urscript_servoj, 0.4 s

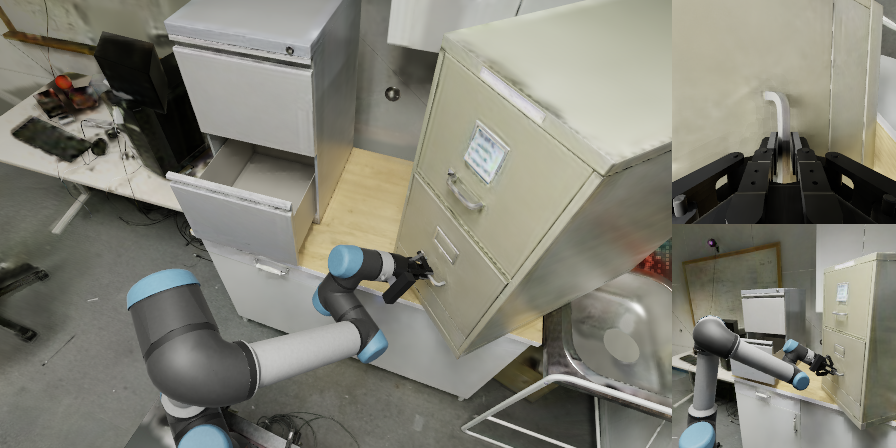R joints -216 -77 112 -180 -103 94, 588 -328 223, 51 -65 -56, -43 38 -82, 12. Camera 19 -301 1102, 57 23 -79, 39 -92 1
servoj([-3.7676, -1.3434, 1.9622, -3.1422, -1.7983, 1.6320])
rq_move(220)

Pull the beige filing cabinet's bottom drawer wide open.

servoj([-3.7267, -1.6036, 2.2533, -3.1647, -1.8330, 1.6566])
rq_move(255)
